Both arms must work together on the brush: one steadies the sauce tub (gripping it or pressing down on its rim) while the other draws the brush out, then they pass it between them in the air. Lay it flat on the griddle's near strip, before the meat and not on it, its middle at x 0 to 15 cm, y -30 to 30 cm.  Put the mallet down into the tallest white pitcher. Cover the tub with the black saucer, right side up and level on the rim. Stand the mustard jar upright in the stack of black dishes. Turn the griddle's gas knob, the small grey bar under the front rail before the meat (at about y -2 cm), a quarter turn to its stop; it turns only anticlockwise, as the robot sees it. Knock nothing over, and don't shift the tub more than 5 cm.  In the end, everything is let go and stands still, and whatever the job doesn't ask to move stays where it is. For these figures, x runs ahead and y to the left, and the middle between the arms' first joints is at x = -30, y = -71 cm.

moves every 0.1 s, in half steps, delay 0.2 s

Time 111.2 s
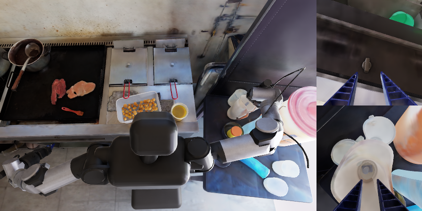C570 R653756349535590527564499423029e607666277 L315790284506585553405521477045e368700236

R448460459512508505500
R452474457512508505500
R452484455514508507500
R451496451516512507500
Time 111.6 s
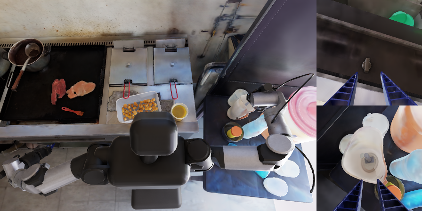C570 R644744340534589531559506419029e607660260 L315790284506585553405521477045e368700236

R451502445516512507500
R464504462510506505500
R470508460512508505500
R467514452516512507500
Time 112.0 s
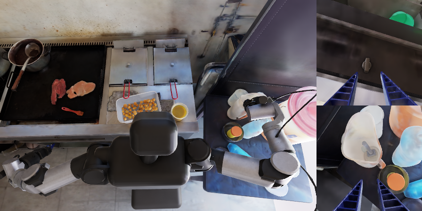C570 R636743330533586538551517416029e605656245 L315790284506585553405521477045e368700236

R461520436514514507500
R472514462510508505500
R474520463510508507500e483512451
R475526451514512507500e475516439
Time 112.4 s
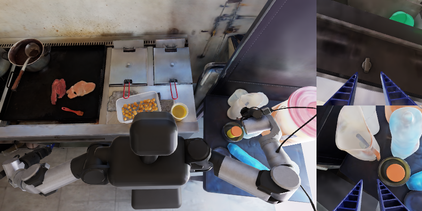C570 R630745321534584543543527414029e600655233 L315790284506585553405521477045e368700236

R469532440516514509500
R474522463512508507500
R476524463512508505500
R475528453516510505500
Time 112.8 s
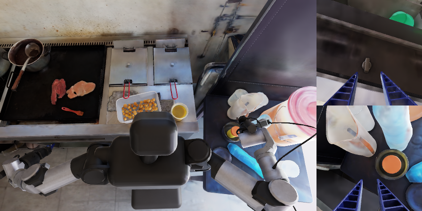C570 R626750311534581547534536413029e595658221 L315790284506585553405521477045e368700236

R469534440516514509500
R476522463512510509500
R476522465512510507500
R477528453514512505500
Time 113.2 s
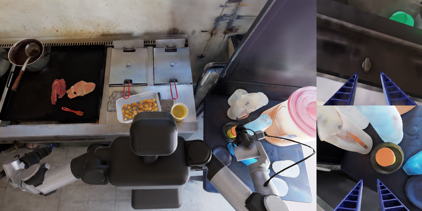C570 R622756301536578552526545414029e587663209 L315790284506585553405521477045e368700236

R469534442516514509500
R478522463512508507500
R480522461512510507500
R479528451516512505500e432526462
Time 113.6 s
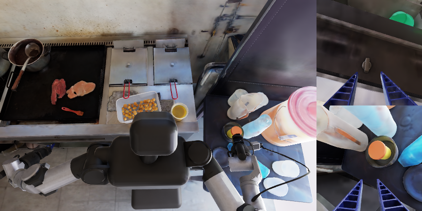C570 R618761291537574556517553417029e576670199 L315790284506585553405521477045e368700236

R477536437516516507500e426522466
R482524457510512507500
R484524457510512507500
R481526451514512505500
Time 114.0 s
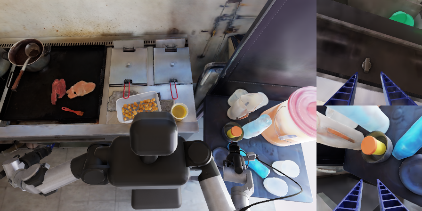C570 R614766282539570560509562422029e564673193 L315790284506585553405521477045e368700236

R477536435514516507500
R484524455510512505500
R485526453510510505500
R479528449514512505500
